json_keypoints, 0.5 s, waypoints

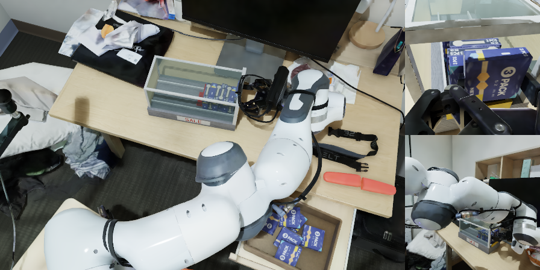R 685 -76 97, 1 91 -41, 100 0 3, 69. Camera 49 -212 1122, 39 17 -90, 40 -92 0
{"arm": {"points": [683.0, -185.2, 146.0, 640.4, -75.5, 96.0, 729.1, -75.7, 98.8]}}

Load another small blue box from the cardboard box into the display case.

{"arm": {"points": [679.9, -176.3, 144.0, 630.3, -69.9, 93.5, 717.7, -64.3, 95.5]}}
